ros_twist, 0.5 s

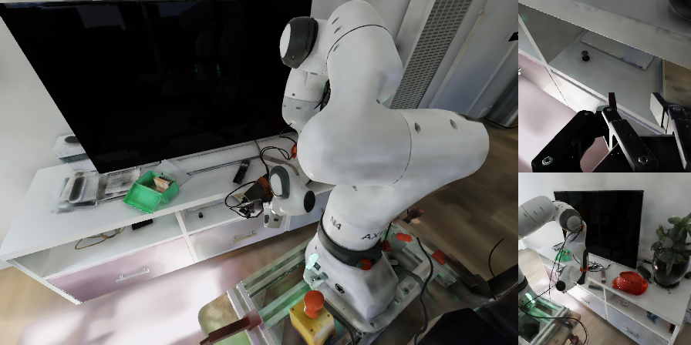R 422 39 136, 73 33 -60, 39 -92 -5, 44. Camera -129 297 898, 62 -38 -68, -52 -85 0

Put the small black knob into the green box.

twist: {linear: {x: 0.054, y: 0.091, z: -0.051}, angular: {x: 0.07, y: -0.07, z: -0.09}}
gripper: {position: 0.044}
